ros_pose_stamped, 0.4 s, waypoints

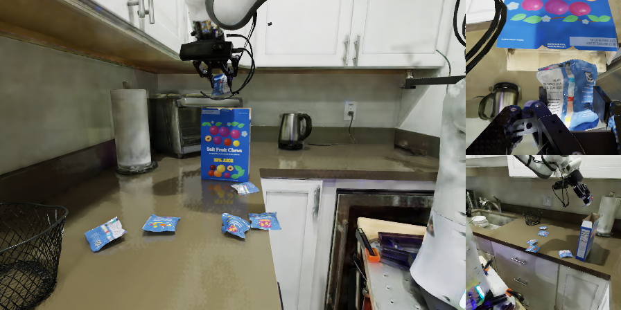R 582 -226 329, 8 -64 -76, 99 15 -2, 52. Camera 239 533 289, 36 -91 -23, -93 -37 1
pose: {position: {x: 0.5820, y: -0.2264, z: 0.3293}, orientation: {x: 0.610, y: 0.713, z: -0.230, w: 0.257}}
gripper: {position: 0.0524}

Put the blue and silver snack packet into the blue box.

pose: {position: {x: 0.5996, y: -0.2745, z: 0.3108}, orientation: {x: 0.588, y: 0.691, z: -0.272, w: 0.321}}
gripper: {position: 0.0133}
